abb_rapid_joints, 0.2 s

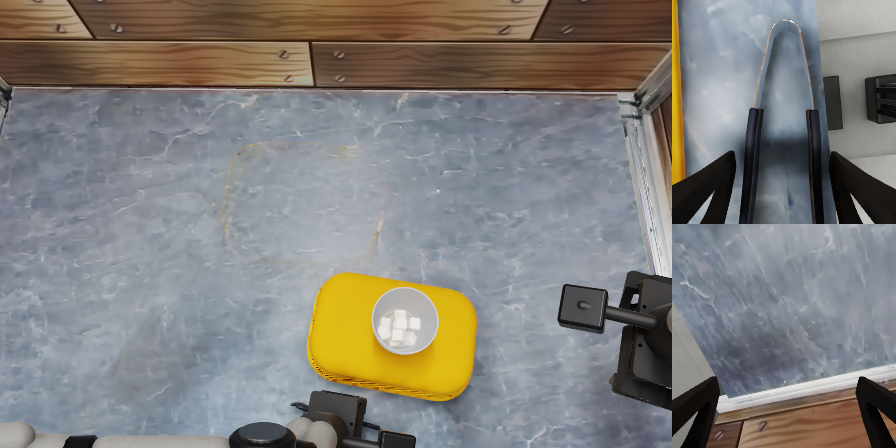R joints -69 83 -83 -116 11 35 -52, 328 -339 171, 0 0 -100, 96 -27 0, 87. L joints -37 39 -90 -122 7 54 -18, 209 -25 20, -3 -34 -94, -99 13 -1, 59. Camera 254 -24 777, 33 4 -94, 4 -100 -3
T_ROB_R: MoveAbsJ [-69.2,83.2,-83.5,-115.8,10.9,34.6,-52.4], vmax, fine, tool0;
T_ROB_R: g_MoveTo 87.3;
T_ROB_L: MoveAbsJ [-36.7,38.6,-90.0,-122.2,6.8,54.2,-18.2], vmax, fine, tool0;
T_ROB_L: g_MoveTo 59.3;

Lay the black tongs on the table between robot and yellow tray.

T_ROB_R: g_MoveTo 87.6;
T_ROB_L: MoveAbsJ [-36.6,38.4,-89.6,-122.2,6.4,54.1,-17.9], vmax, fine, tool0;
T_ROB_L: g_MoveTo 61.0;
